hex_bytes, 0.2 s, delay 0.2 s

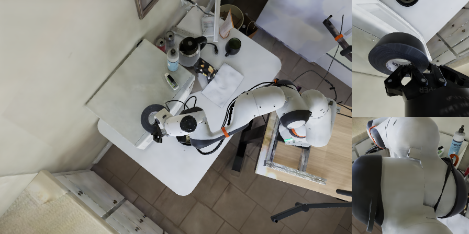R -103 1232 145, -48 88 4, -9 0 -100, 44. Camera 1620, 1 99 17, 100 -1 0

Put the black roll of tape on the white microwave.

7CD7568CF800800800F18
